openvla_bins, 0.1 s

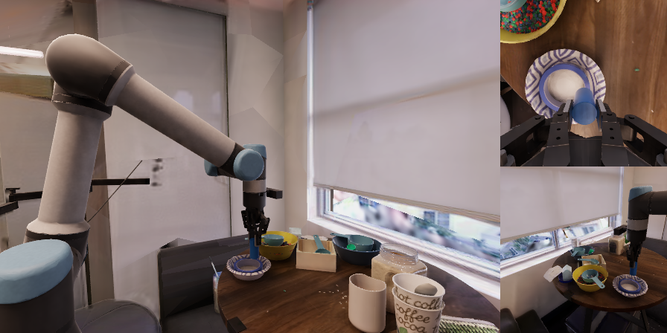R 15 233 787, 0 100 6, 54 5 -84, 27. Camera 414, -1 -100 -6

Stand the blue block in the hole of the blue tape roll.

127 128 129 128 127 128 0
